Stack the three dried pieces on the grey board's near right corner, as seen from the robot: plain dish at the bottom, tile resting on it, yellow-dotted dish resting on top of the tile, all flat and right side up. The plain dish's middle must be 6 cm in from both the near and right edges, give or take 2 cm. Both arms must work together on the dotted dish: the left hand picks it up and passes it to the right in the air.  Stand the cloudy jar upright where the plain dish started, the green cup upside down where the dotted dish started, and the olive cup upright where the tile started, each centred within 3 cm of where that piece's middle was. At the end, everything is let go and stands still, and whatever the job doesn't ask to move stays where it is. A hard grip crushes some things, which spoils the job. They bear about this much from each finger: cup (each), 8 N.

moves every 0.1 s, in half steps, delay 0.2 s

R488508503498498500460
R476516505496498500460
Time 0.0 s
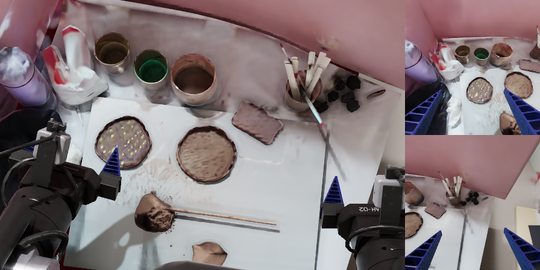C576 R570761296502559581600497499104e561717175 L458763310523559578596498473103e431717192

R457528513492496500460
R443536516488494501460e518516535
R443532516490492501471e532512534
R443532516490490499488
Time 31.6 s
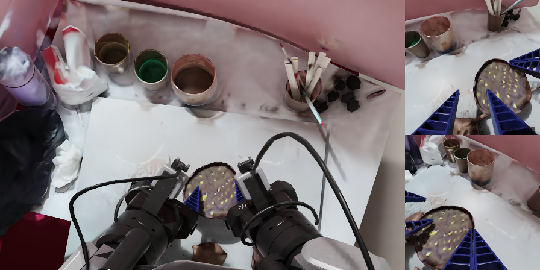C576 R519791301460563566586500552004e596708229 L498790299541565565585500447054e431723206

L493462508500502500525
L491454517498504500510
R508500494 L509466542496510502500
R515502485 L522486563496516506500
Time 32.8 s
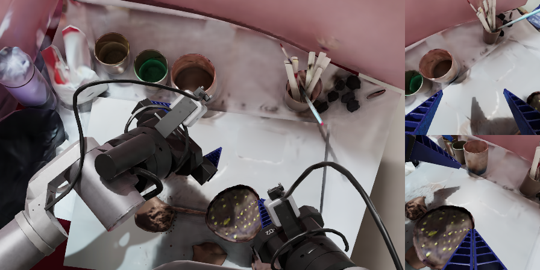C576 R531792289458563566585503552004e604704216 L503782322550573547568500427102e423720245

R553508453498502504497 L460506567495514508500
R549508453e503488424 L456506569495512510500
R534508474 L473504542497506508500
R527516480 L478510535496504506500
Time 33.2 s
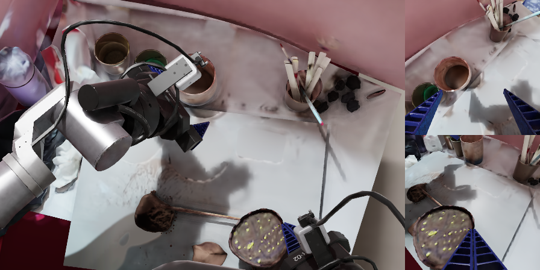C576 R540793280456562565585506553004e608701204 L499782335552577537558500418102e423712261

R525520480500500502497 L480520533494506506500
R528524474 L476518540496502506500
R523516487 L484512527498502504500
R512518495 L489512517
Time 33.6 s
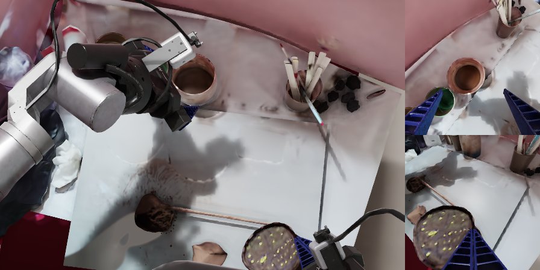C576 R546796275455561565585507553004e606701195 L496784342551580531552500415102e426708268

R504520498 L495512508
R504520498 L496510504
R506518498 L496508506
R506516500 L496508506
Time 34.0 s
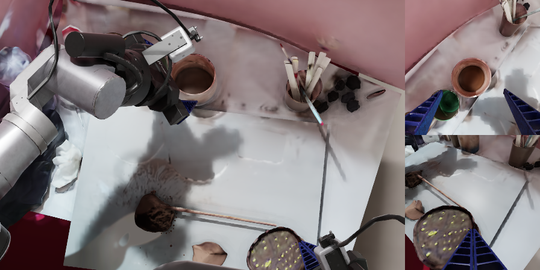C576 R547799273455561565585507552004e603703192 L496786344551580531551500414102e429707271

R504516500 L496508506
R504516500 L494510504
R504512498 L494506504
R504506498 L492504504
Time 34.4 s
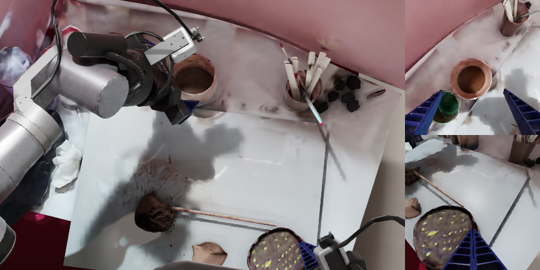C576 R547802274455561565585507552004e601705191 L496788345551580531551500414102e430707271

L492502504
L492502504
L494502502
L494502502
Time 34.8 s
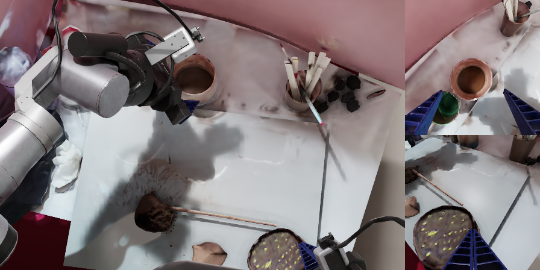C576 R548803273455562565585507552004e600706190 L497788345551580530551500414102e431707271

L494500502
L496500504
hold
hold
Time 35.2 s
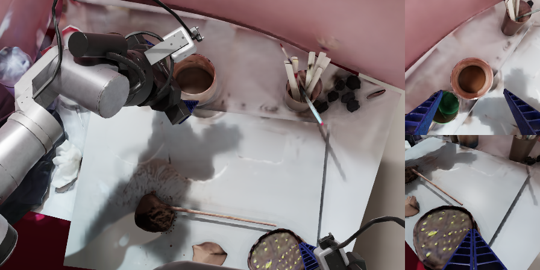C576 R548803273456562565585507552004e600706190 L496788345550581531552500415102e431707271

hold
hold
R500500500500500500523 L504512502
R500500500500500500523 L510522505
R500500500500500500516 L514528507
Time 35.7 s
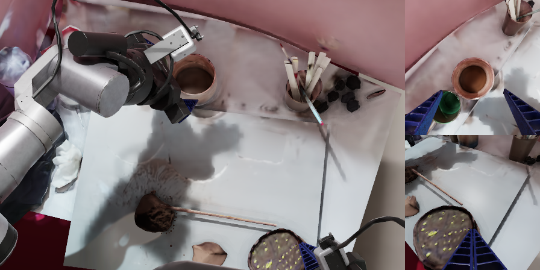C576 R548803273456562565585507552007e600706190 L496789345550581531552501415102e432707272

L515528509
R502486498 L511526509
R504472494 L511522509
R500466494 L506514508
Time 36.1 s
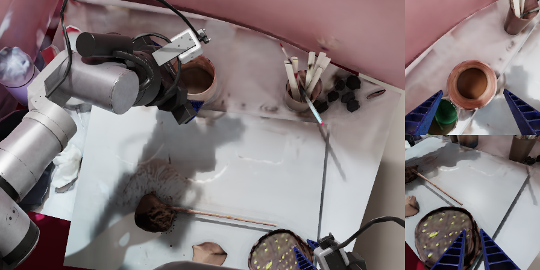C576 R548803273456562565585507552026e601705190 L499794347550581531552501414102e438707273

R496470492 L502506504
R498476494 L500502504
R498480496
R498484496 L502500502
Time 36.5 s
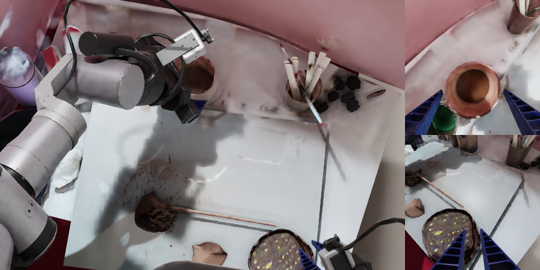C576 R549797272456562565585506552026e605701190 L500797348550581531552501415102e443707274

R498484496 L502502502
R498484498 L504502502
R498486496
R498488496
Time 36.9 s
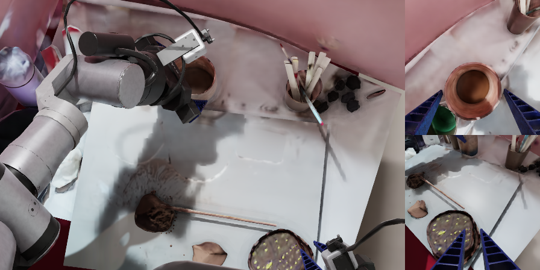C576 R549794272456562565585506552026e607698191 L500798348550581531552500415102e444706274

R498492498
R498496498
R496498498
hold
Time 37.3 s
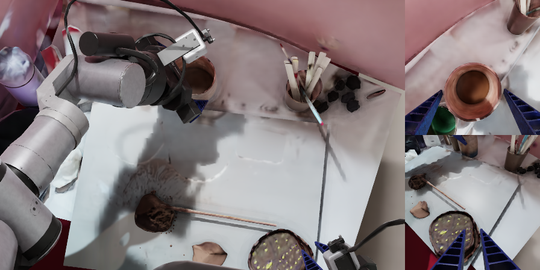C576 R550792271456562565585506552026e608697191 L500798348550581531552500415102e445706274

hold
L500500500500500500460
L500500500500500500460
L500500500500500500460
L500500500500500500460
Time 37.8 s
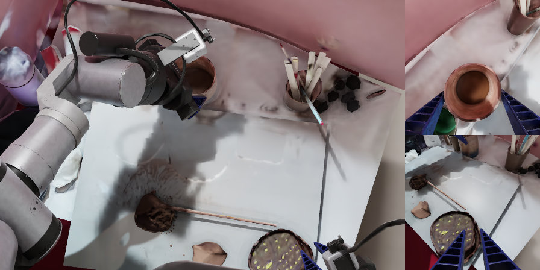C576 R549792271456562565585507552026e608697191 L500798348550581531552500415086e445706274

L500500500500500500460
L500500500500500500460
hold
hold
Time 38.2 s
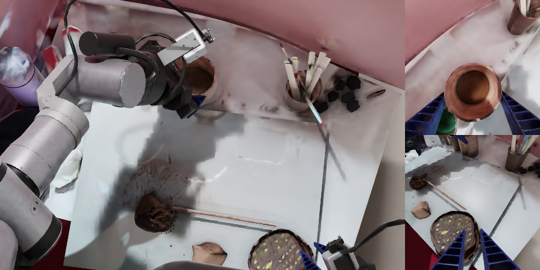C576 R549792271456562565585507552026e608697191 L500798348550581531552500415084e444706274

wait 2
L502492500
L502484500
L502466498
L504452494
L511450477
L513460457
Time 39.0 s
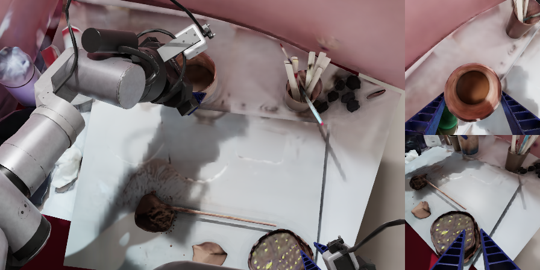C576 R549792271456562565585507552026e608697191 L500794348550581531553500415084e441706274

L512480435
L514492427
L512500431
L510498433
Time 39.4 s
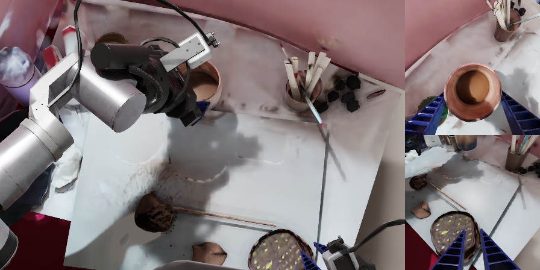C576 R549792271456562565585507552026e608697191 L503786339550581532553500415084e430709269

L510498429
L512500427
L510506437
L507510449
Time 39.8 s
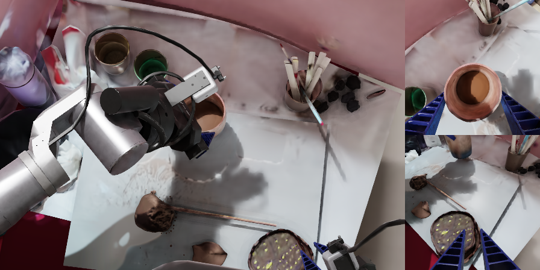C576 R549792271456562565585507552026e608697191 L505785326550581531553501415084e425713261

L505512458
L506508468
L503512480
L501518490
